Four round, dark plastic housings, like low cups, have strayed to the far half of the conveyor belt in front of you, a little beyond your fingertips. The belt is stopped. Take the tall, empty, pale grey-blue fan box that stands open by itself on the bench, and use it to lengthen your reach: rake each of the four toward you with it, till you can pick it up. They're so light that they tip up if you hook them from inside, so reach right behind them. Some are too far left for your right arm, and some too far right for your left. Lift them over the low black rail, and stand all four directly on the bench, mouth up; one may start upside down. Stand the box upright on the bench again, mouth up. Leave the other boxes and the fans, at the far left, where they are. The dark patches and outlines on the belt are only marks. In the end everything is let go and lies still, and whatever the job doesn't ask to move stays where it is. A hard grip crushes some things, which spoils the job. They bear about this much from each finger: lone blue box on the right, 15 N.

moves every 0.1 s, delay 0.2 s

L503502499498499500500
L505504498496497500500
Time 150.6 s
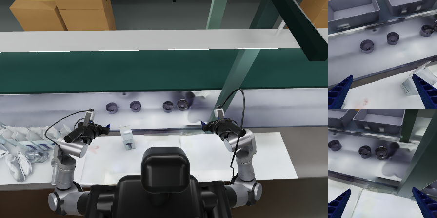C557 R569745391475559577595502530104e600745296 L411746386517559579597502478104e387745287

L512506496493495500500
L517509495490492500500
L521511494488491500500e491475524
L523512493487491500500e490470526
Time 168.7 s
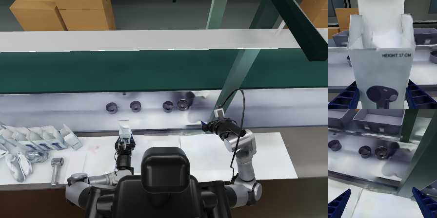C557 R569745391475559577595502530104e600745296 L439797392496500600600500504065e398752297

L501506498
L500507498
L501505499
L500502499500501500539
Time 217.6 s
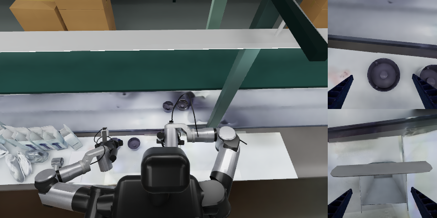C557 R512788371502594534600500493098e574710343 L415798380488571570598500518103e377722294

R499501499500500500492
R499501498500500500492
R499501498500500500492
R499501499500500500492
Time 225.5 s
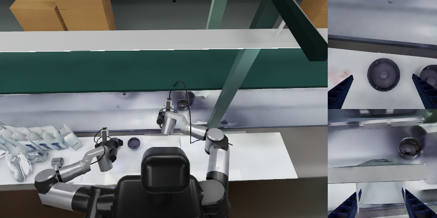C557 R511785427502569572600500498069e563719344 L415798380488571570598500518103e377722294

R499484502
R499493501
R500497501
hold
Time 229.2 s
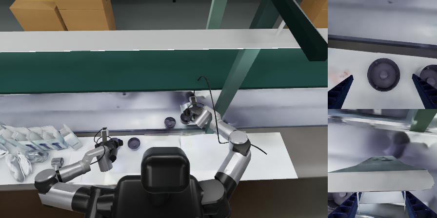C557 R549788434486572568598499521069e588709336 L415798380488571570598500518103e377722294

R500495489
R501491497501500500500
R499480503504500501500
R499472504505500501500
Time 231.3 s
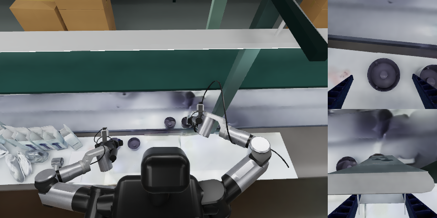C557 R555775405499580559600505495069e602697324 L415798380488571570598500518103e377722294

R506499467493509503500
R511499467493511502500
R509499471493509501500
R513499474493510501500
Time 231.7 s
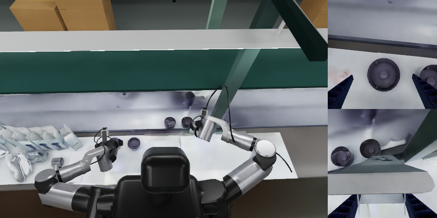C557 R558774391505586551598507480069e605696320 L415798380488571570598500518103e377722294

R519499473492512502500
R516500479494509501500
R521502485494509501500
R528504485493511502500
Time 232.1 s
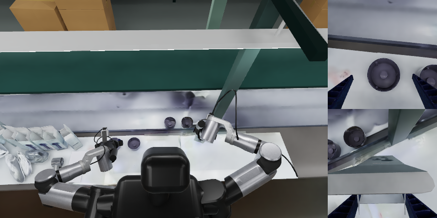C557 R564774380510591540593505464069e608692316 L415798380488571570598500518103e377722294

R529502490494510502500
R527504494494509502500
R533506497494510501500
R536507497494510501500
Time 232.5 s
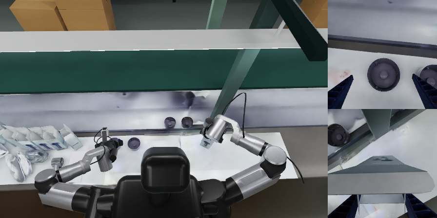C557 R574775374512595530588504452069e610690312 L415798380488571570598500518103e377722294

R523505497496507501500
R515511498497505500500
R512517498497503500500
R512519497497503501500
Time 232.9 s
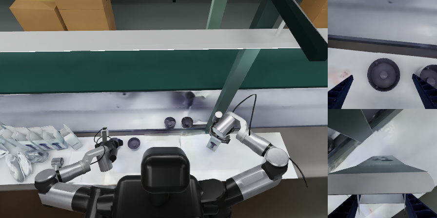C557 R585777374514597522582501442069e611690310 L415798380488571570598500518103e377722294

R510515498498503501500
R507513498e501510500
R505511498498501500500e501509501
R502508499
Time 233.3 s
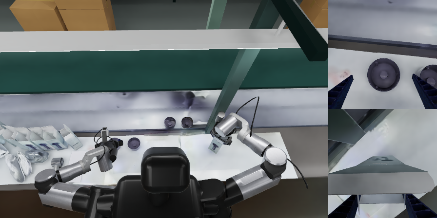C557 R589783374514597519579500439069e611692310 L415798380488571570598500518103e377722294

R501507500
R500508499
R500508498
R499508499
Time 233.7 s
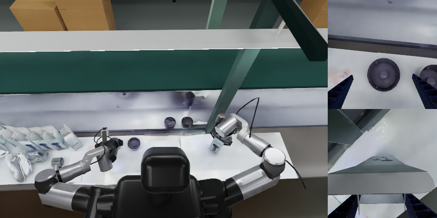C557 R590785374514597518579500439069e611694311 L415798380488571570598500518103e377722294

R499508499
R500506499500500500535
R500504498500500500535
R500502498500500500523
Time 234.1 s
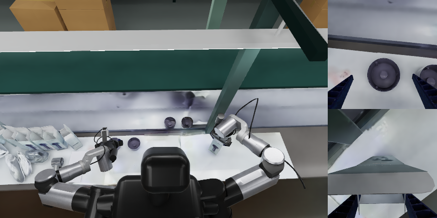C557 R590788374514597518579500439075e611695311 L415798380488571570598500518103e377722294

R501502498499501500505
R501502499
hold
hold
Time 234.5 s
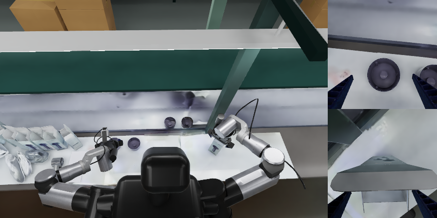C557 R590788374514597518579500438103e611695311 L415798380488571570598500518103e377722294

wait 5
R496497494501500499500
R491494489503500498500
R483491483504497497500
R476491479505495497500
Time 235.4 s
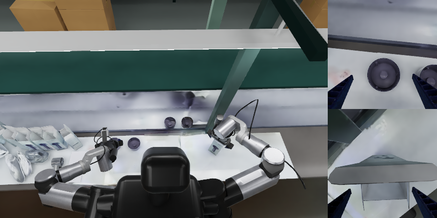C557 R589788372515597519578500438103e612695310 L415798380488571570598500518103e377722294

R475492479504495497500
R472498487504491497500
R467503496504486497500
R470505497503488499500
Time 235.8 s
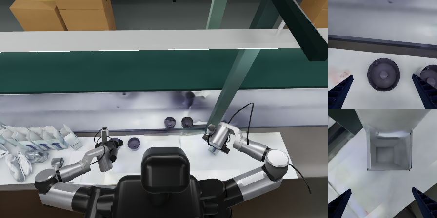C557 R580785365518595526582500442103e612693308 L415798380488571570598500518103e377722294

R471506500503488499500
R468509503504486498500
R472508502503488499500
R478508509503489499500
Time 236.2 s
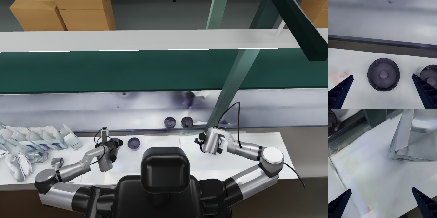C557 R568787365516592535591501458103e611697312 L415798380488571570598500518103e377722294

R477510519505488498500
R478511519504489498500e490523514
R485512523504492499500e491521510
R490512530505494499500
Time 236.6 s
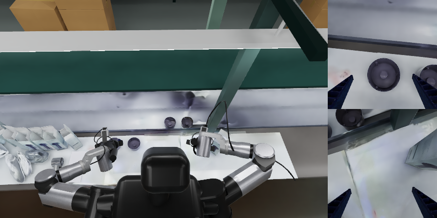C557 R558790370511590543597501474103e607703318 L415798380488571570598500518103e377722294

R492513532505493499500
R495509519503496500500
R498508521503497499500
R496511528504496499500
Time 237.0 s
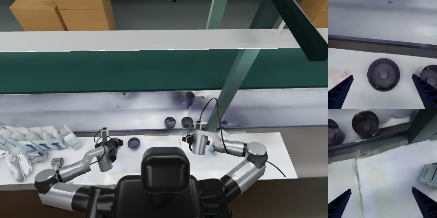C557 R553795381507587549599501484103e603710323 L415798380488571570598500518103e377722294

R496512534504496499500
R499507521502497500500
R499507522503497500500e494512502
R498510529505496499500e491516504
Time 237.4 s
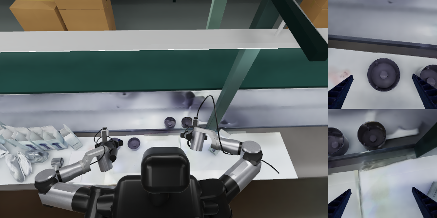C557 R551799392505584554599501490103e599714325 L415798380488571570598500518103e377722294

R496512534505496500500
R498508522503498500500
R500507518502498499500
R497507520503497499500
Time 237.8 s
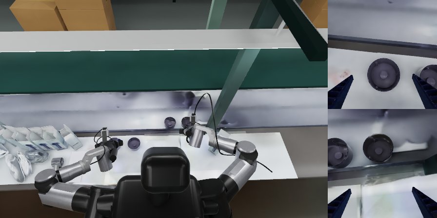C557 R549803403502581559600501495103e596719327 L415798380488571570598500518103e377722294

R499506521503497499500
R499505516502498500500
R500504513502499500500
R499504510
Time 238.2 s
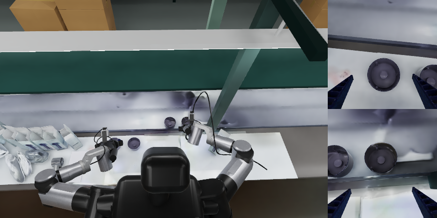C557 R548805410500579562600500499103e593721329 L415798380488571570598500518103e377722294

R499503509501498500500
R499502507
R500502506501499499500
R498502505
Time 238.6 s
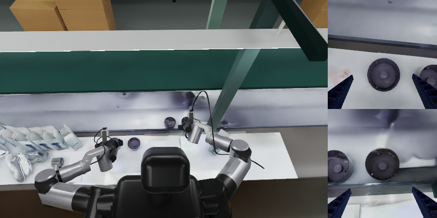C557 R548807414499577563600500501103e591723330 L415798380488571570598500518103e377722294

R499501506
R500501506501499500500
R500501504e500506498
Re500505498
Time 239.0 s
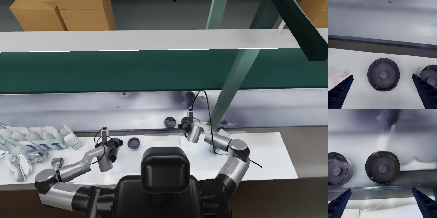C557 R547807416499577564600500502103e589723331 L415798380488571570598500518103e377722294

hold
hold
hold
R500506505
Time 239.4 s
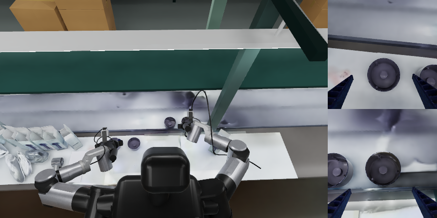C557 R547808417499577564600500502103e589725331 L415798380488571570598500518103e377722294

R500513509
R501522514
R503529517
R503531518
R503530518
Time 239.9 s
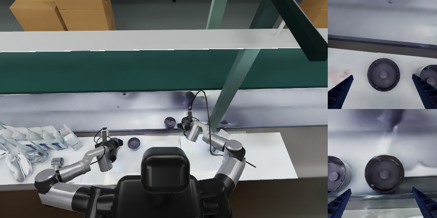C557 R546814422498576565600500503103e584728332 L415798380488571570598500518103e377722294

R503523516
R504518514
R504511511
R503508508
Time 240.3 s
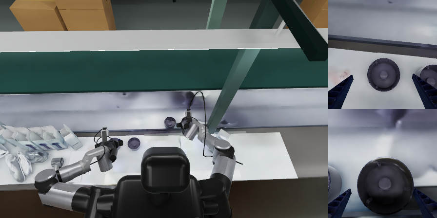C557 R546825428498577564600500503103e573734335 L415798380488571570598500518103e377722294

R502504504500500500495
R500501501500500500495
R501499500501500500492
R501499500501500500492
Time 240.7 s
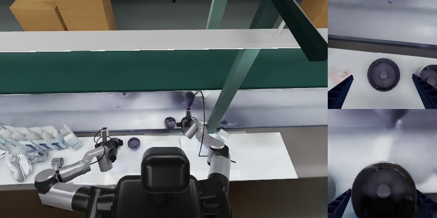C557 R547828431498577564600500502100e567736336 L415798380488571570598500518103e377722294

R501501500500500500492
R501500500500500500492
R499499500500500500492
R499500500500500500492
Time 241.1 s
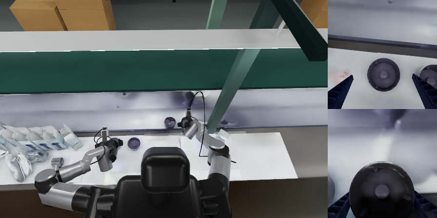C557 R547828431499576565600500502089e568736336 L415798380488571570598500518103e377722294

R502500501500500500495
R500500501500500500495
R499494500500500500506
R499488499
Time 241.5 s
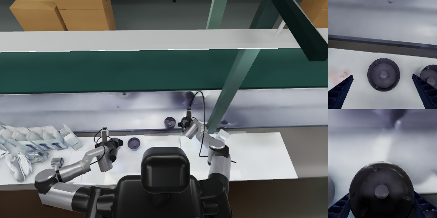C557 R547828431498576565600500502087e568735336 L415798380488571570598500518103e377722294

R501475501
R500465501
R498469502
R497479501e509495498
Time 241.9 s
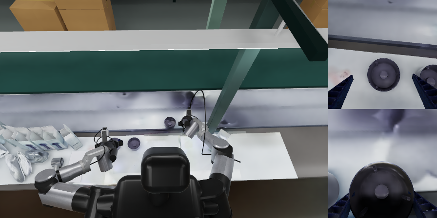C557 R548821430499577564600500502087e572732336 L415798380488571570598500518103e377722294

R499491500e504501498
R501497501
hold
hold
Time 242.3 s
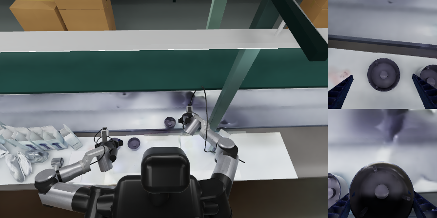C557 R547814431498576565600500502087e577729336 L415798380488571570598500518103e377722294

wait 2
R500500493
R500500486
R499500474
R499500467
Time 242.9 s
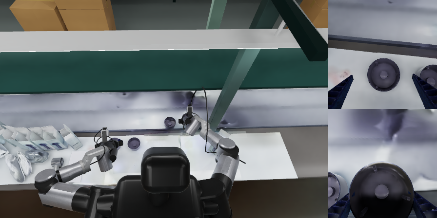C557 R547814429499576565600500502087e579729335 L415798380488571570598500518103e377722294

R498500469
R497500469
R497499466
R498500462
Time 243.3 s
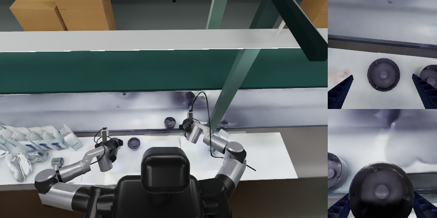C557 R548814418499576565600500502087e587729329 L415798380488571570598500518103e377722294

R498500463
R498502463e515507480
R498503465e513508480
R498502478
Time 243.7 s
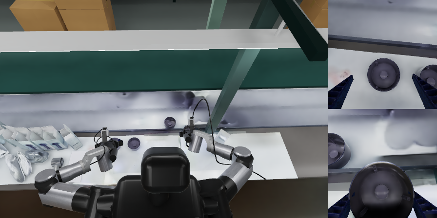C557 R548814403499576565600500502087e595730323 L415798380488571570598500518103e377722294

R499507486
R500512488
R500516485
R497513487
